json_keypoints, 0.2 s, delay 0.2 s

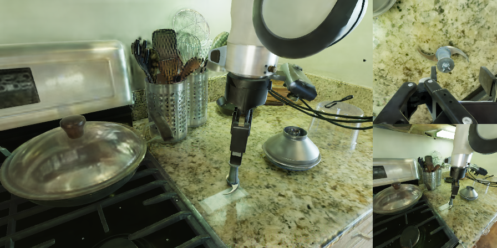R 499 219 94, 2 4 -100, -73 68 1, 59. Camera 187 498 366, 79 -41 -45, -47 -89 -1
{"arm": {"points": [496.9, 215.2, 213.9, 527.8, 192.5, 93.5, 469.7, 246.4, 94.5]}}

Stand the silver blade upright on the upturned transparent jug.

{"arm": {"points": [508.2, 217.5, 202.7, 536.5, 189.1, 82.8, 479.6, 245.0, 82.6]}}
